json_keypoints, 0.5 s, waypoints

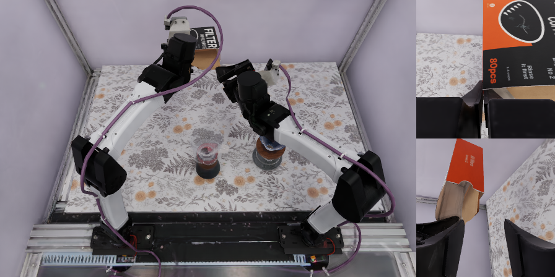R 415 -30 320, 96 19 -19, -9 -44 -89, 55. L 473 116 332, 93 13 -35, 11 -99 -6, 2. Camera -181 9 953, 51 2 -86, 0 -100 -2
{"right": {"points": [299.6, -52.1, 343.2, 418.6, -13.1, 353.4, 411.8, -46.1, 286.9]}, "left": {"points": [361.8, 100.9, 373.3, 474.6, 105.1, 331.1, 472.1, 127.0, 332.5]}}

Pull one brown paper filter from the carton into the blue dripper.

{"right": {"points": [304.3, -57.1, 335.5, 425.7, -33.0, 356.5, 416.1, -34.5, 282.9]}, "left": {"points": [361.8, 100.8, 373.4, 474.4, 106.2, 331.1, 472.2, 126.0, 332.4]}}
